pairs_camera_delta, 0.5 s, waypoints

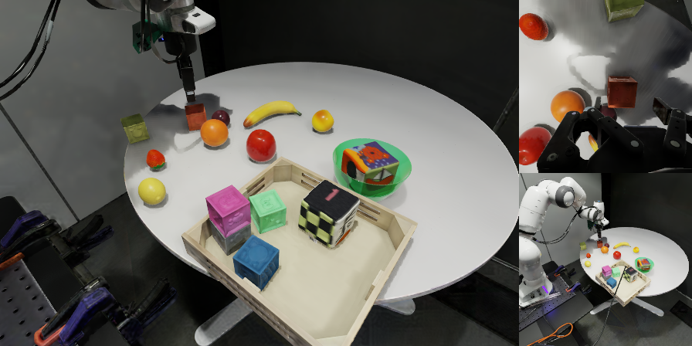R -190 -215 792, -1 72 69, -29 -66 69, 79. Camera 461, -2 -75 -66

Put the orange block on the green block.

position x=+8 y=+49 z=+49 rotation rx=-2.4 ry=+1.9 rz=-0.7 grip=+1
